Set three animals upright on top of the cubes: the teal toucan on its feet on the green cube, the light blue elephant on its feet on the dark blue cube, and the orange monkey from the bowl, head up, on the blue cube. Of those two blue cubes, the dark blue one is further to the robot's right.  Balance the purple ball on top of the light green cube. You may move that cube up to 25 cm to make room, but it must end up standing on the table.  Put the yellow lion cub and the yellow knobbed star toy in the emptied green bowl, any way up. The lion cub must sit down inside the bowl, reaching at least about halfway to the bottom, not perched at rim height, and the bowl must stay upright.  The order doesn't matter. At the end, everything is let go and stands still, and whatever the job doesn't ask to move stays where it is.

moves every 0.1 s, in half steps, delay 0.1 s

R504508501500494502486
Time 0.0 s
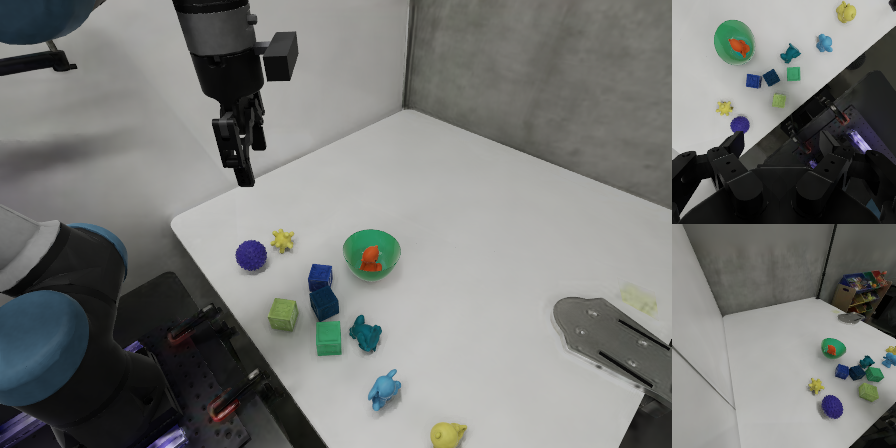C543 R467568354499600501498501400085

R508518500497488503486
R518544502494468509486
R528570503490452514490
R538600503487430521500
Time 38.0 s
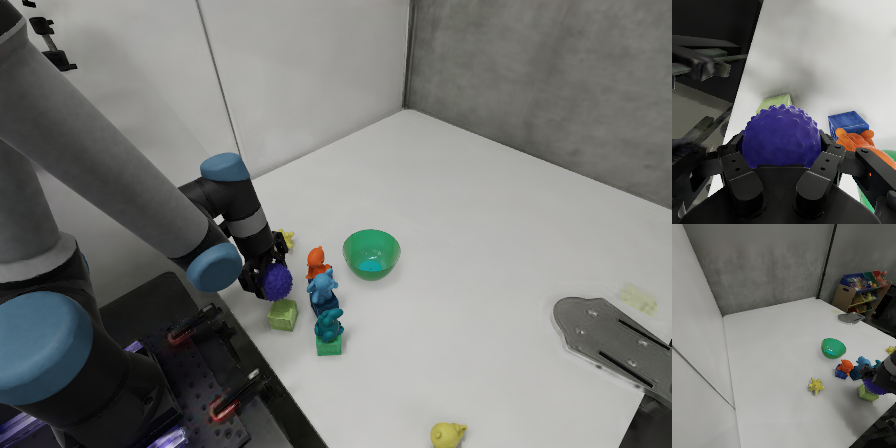C543 R458653363516597484548507587073

R513526470499522496490
R504524482499512498490
R500518490498506500490
R498512493
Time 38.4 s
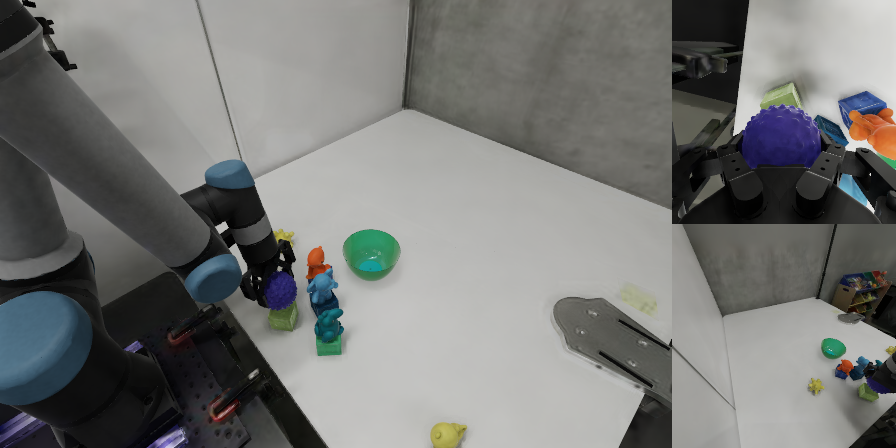C543 R460655361516597482555506583073

R497508495
R497506495
R497504495
R497502497
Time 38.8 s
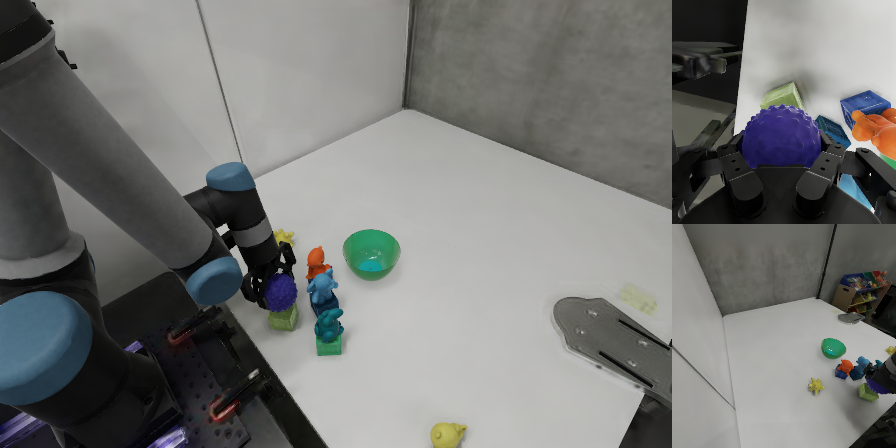C543 R460656360516597482556506583073

R499502498
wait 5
R500510500
R500522500
R500528500
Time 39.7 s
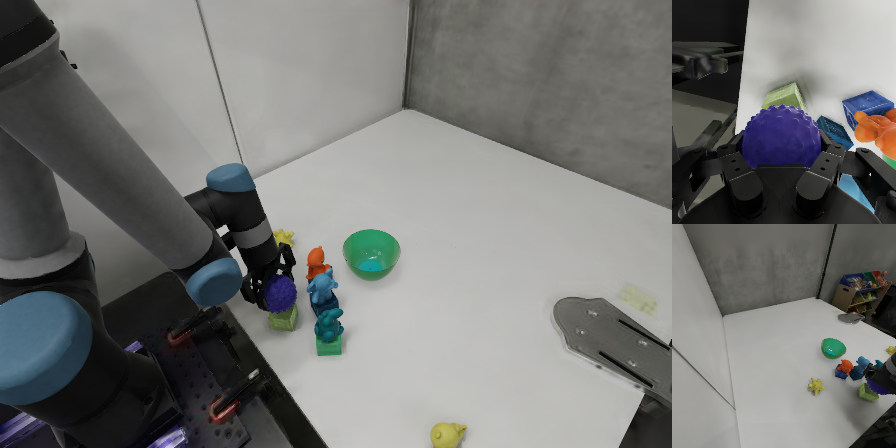C543 R460657360516597481556507582073

R500530500
R500522500
R500514500
R500508500500500500514
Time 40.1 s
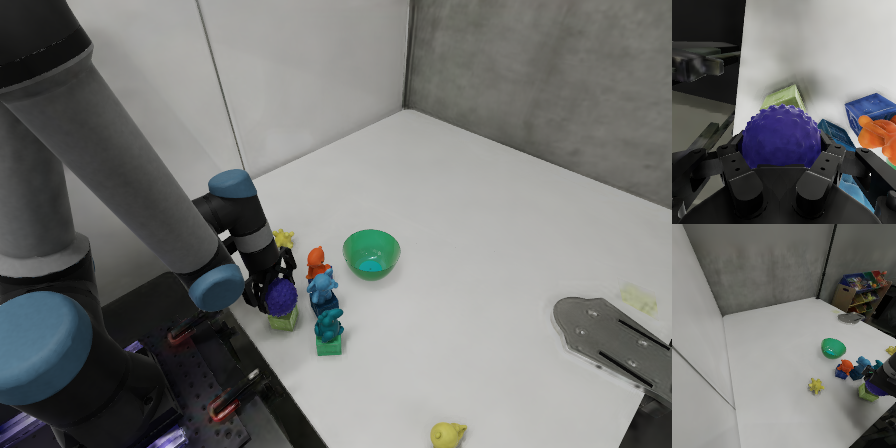C543 R460660360516597481556507582073

R500504500500500500512
R500502500500500500512
R500502500500500500512
R500500500500500500512
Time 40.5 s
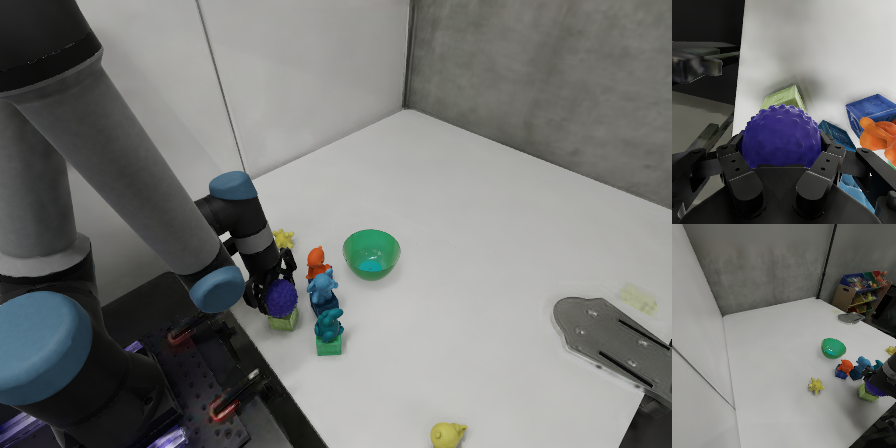C543 R460661360516597481556507582079

hold
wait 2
R498492501
R497484503
R494466507
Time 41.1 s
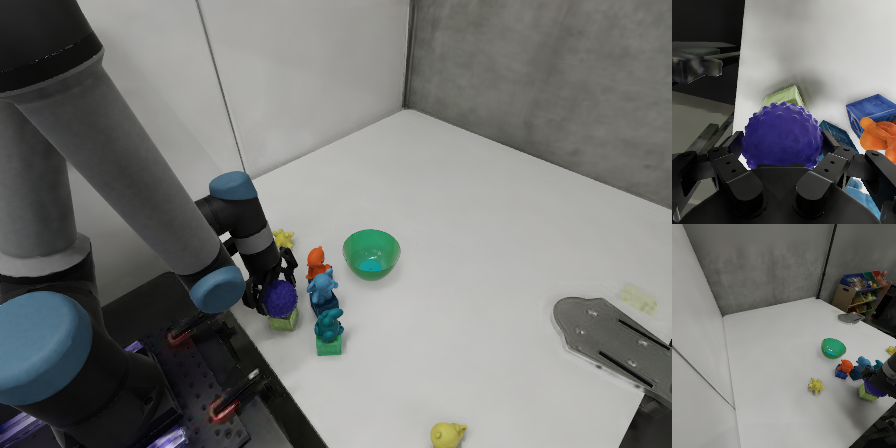C543 R460661360516597481556507582085

R491450510
R492416515502498500500
R494386517
R512380503501490502482
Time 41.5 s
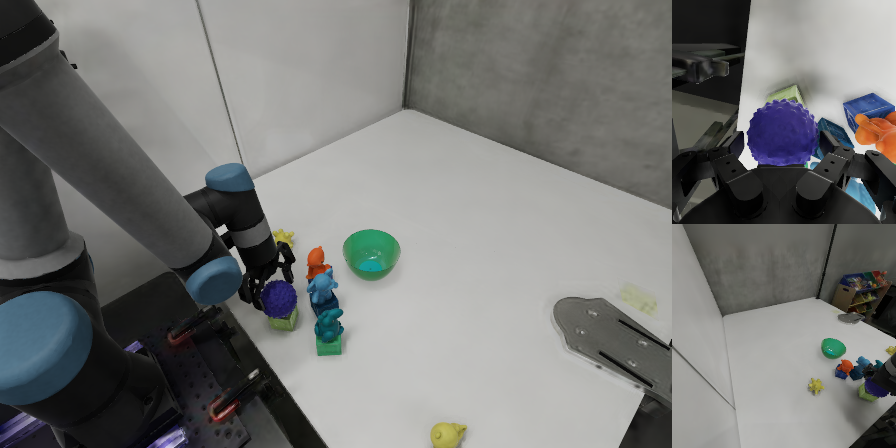C543 R459655360515597481556507582085

R528382486503484503482
R567416452505474505482
R599448423504464507490
R632480394506456510494
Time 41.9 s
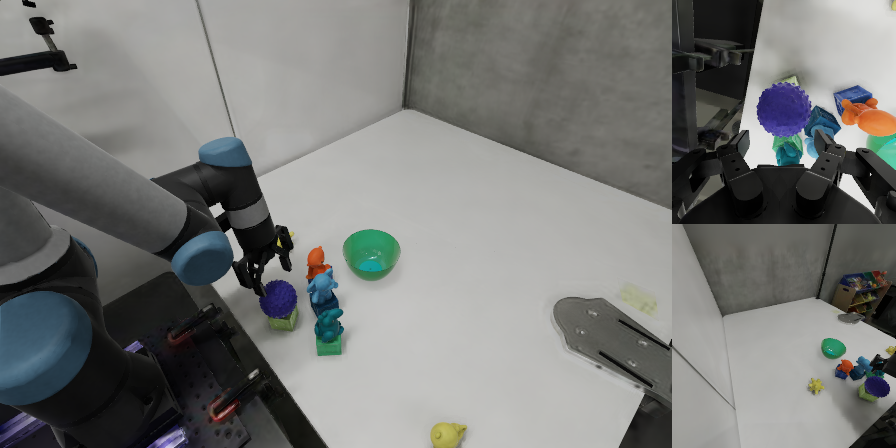C543 R463641358515598483550507587067

R654504372505450512500
R667518359507448512500
R674526350507446514500
R678530347507444514500
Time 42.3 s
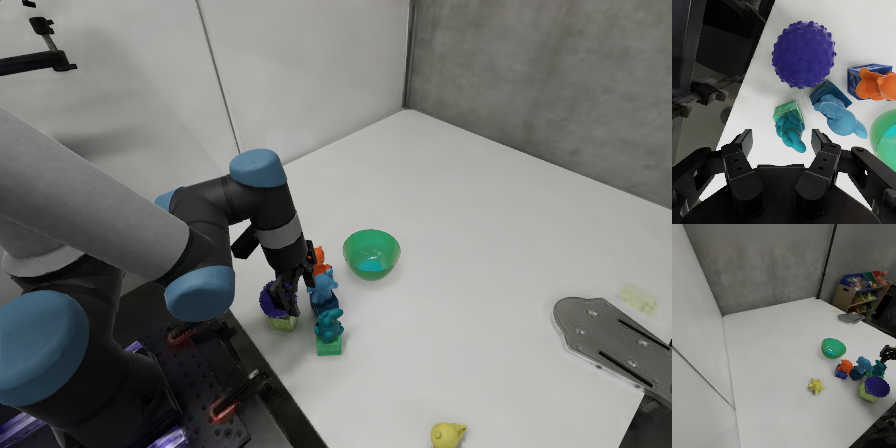C543 R479642345513598488533507594067

R681532346507444514500
R681534344507444512500
R681534344507444512500
R682534342507444512500
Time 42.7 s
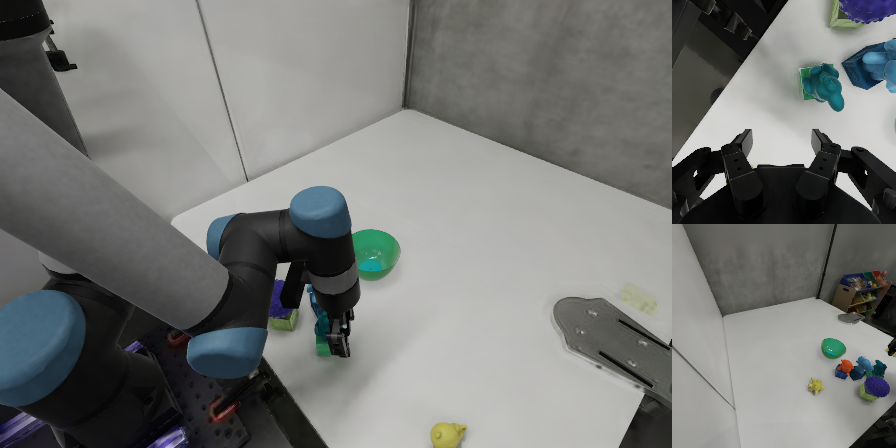C543 R501645327509599493510506599067

R682534342507444514500
R671532352507446514500
R661532360505450512500
R635536384506458510500
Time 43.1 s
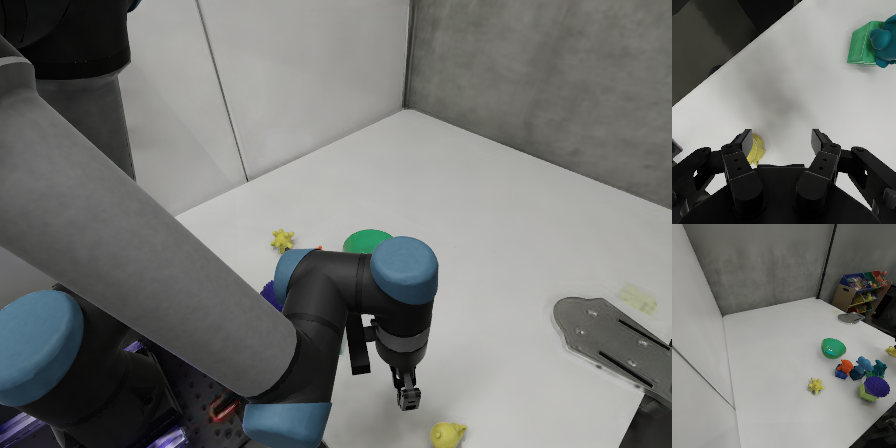C543 R522650308504600498486503599067

R611542405504466507500
R575544434503476505500
R549546458501484504500
R528534476501492502500
